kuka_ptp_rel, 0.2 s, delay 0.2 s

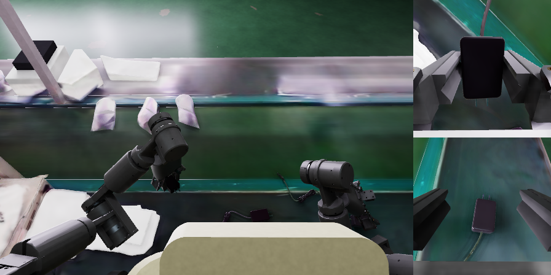R joints -71 98 68 -116 -69 134 62, 327 -449 104, 0 -74 -67, -100 1 -1, 70. L joints -130 -104 141 -95 -21 129 -105, 429 184 96, 8 7 -99, 67 -74 1, 39. Camera -7 43 895, 62 2 -79, 1 -100 -2

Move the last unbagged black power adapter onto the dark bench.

R: GRIP(72.0)
L: PTP_REL {A1 4.04, A2 -0.63, A3 6.57, A4 -2.02, A5 -0.39, A6 -1.09, A7 -9.57}
L: GRIP(0.0)
